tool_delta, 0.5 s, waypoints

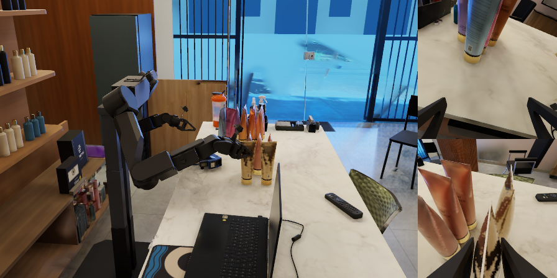R 172 610 1504, 88 36 29, 32 0 -95, 33. L -87 681 2032, 92 37 -7, 4 -30 -95, 100. Camera 759, 0 34 94, 100 0 0

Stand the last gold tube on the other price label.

R500498500499499500542 L500500500
